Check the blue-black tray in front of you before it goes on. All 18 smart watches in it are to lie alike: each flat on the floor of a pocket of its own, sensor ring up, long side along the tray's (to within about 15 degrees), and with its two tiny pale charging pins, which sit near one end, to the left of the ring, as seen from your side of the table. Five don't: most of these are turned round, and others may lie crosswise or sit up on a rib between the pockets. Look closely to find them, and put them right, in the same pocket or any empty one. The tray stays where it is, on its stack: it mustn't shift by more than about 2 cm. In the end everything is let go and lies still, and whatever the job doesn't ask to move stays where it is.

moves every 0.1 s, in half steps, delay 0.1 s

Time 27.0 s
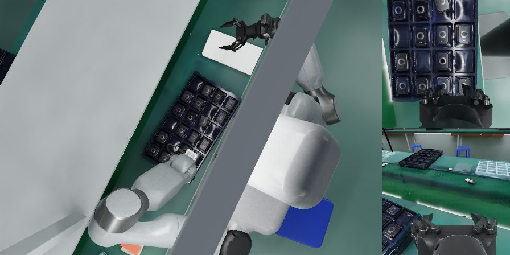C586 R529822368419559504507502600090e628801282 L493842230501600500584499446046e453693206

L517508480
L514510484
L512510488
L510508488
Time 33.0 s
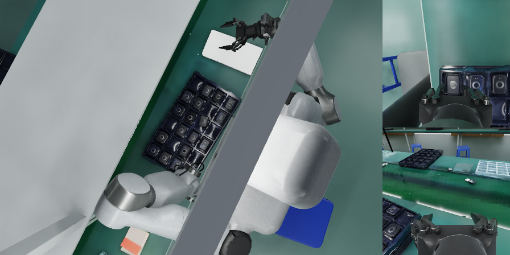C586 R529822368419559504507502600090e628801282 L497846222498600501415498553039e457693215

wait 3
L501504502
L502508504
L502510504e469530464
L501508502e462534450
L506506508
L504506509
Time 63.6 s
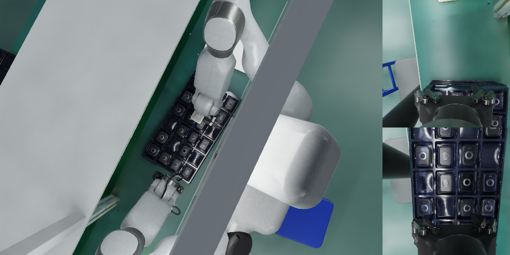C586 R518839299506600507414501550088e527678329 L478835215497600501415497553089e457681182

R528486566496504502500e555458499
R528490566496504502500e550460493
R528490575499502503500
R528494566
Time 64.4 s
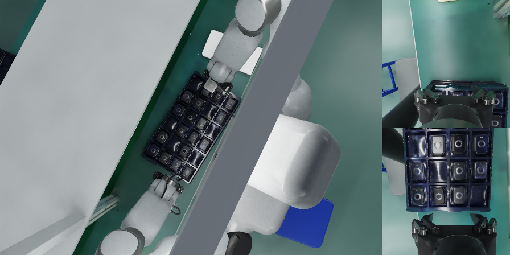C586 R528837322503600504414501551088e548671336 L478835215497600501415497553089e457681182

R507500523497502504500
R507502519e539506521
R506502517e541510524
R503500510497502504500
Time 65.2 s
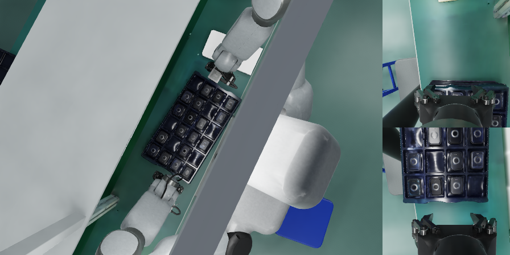C586 R531837329501600503414500552088e558673342 L478835215497600501415497553089e457681182

R499500503496500502500
hold
hold
hold
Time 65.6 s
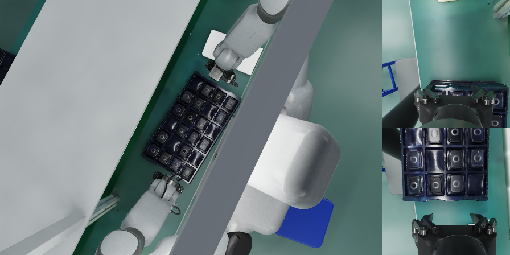C586 R530837329501600501414500552088e562674343 L478835215497600501415497553089e457681182

hold
hold
hold
hold
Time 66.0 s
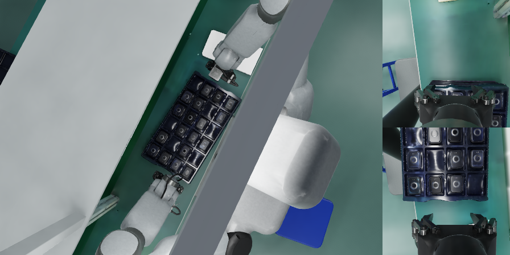C586 R530837329501600501414500552088e562674343 L478835215497600501415497553089e457681182

hold
hold
hold
hold
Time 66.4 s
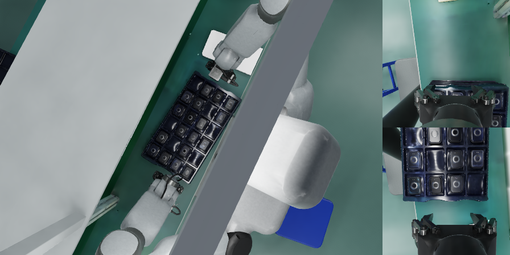C586 R530837329501600501414500552088e562674343 L478835215497600501415497553089e457681182

hold
hold
hold
hold
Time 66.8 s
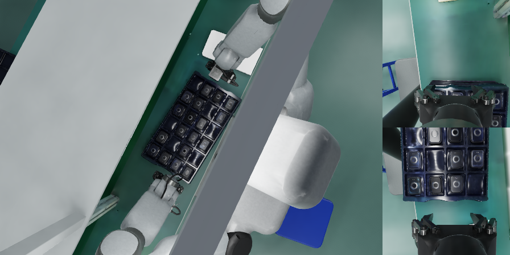C586 R530837329501600501414500552088e562674343 L478835215497600501415497553089e457681182

done
